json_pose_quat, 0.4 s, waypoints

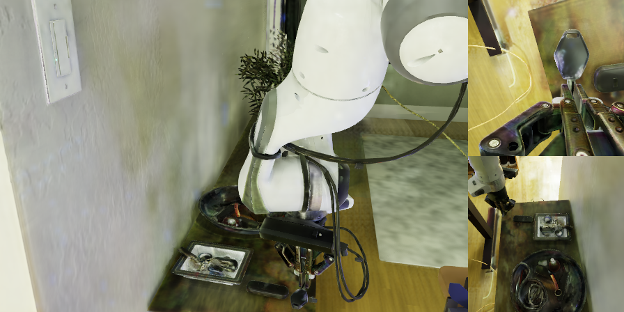R 396 -266 53, -3 -2 -100, 96 -28 -3, 8. Camera 405 508 622, 17 -92 -36, -98 -18 0
{"arm": {"position": [0.396, -0.266, 0.053], "rotation": [0.004, -0.799, -0.601, 0.018], "gripper": 0.008}}

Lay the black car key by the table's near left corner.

{"arm": {"position": [0.400, -0.265, 0.035], "rotation": [0.001, -0.803, -0.596, 0.003], "gripper": 0.000}}
